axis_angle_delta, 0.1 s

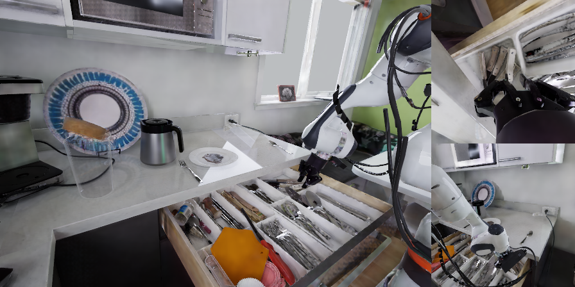R 511 -276 -97, 29 10 -95, -92 32 -24, 38. Camera -35 529 382, 82 -48 -32, -49 -87 4

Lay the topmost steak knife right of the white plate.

position: 1.4 -0.4 -2.1; rotation: 0.62 -0.32 -0.72 1.1; gripper: 3.8
